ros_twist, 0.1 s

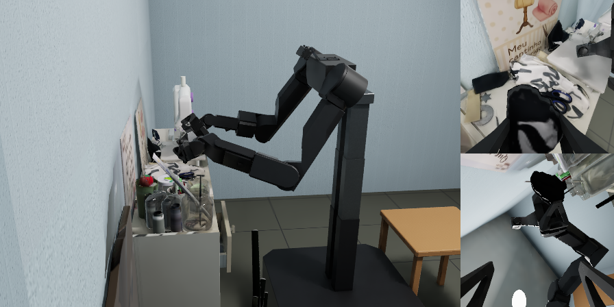R 504 -120 202, 9 98 17, -56 19 -81, 98. L 556 -3 158, 51 -72 -47, -77 -62 12, 47. Camera 565 1784 804, -10 -93 -34, -99 11 0

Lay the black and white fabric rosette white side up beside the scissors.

right_twist: {linear: {x: -0.003, y: 0.004, z: 0.000}, angular: {x: 0.00, y: 0.00, z: 0.00}}
right_gripper: {position: 0.100}
left_twist: {linear: {x: 0.037, y: 0.000, z: -0.082}, angular: {x: 0.55, y: 0.42, z: 0.19}}
left_gripper: {position: 0.030}
